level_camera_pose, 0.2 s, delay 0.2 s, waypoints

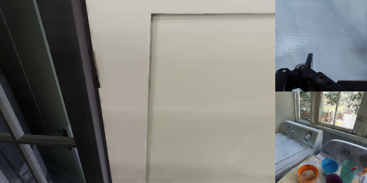R 750 1000 1596, 54 84 -4, -84 54 8, 88. Camera 1011, 0 48 88, 100 0 0
R687750649554584496416554508088

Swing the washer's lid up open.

R693745649562578494422562509088
